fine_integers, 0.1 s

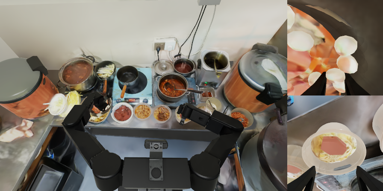R 446 -237 142, 20 -6 -98, 39 92 2, 61. L 495 387 95, -10 2 -99, -62 -78 5, 26. Camera -86 38 1331, 50 2 -87, 2 -100 -1
44639,-23718,14230,5890,28729,-253,6135,49458,38722,9522,29487,-10292,-1554,2614

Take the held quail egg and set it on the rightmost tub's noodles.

44639,-23719,14229,5883,28717,-252,6230,49457,38719,9523,29485,-10295,-1555,2123
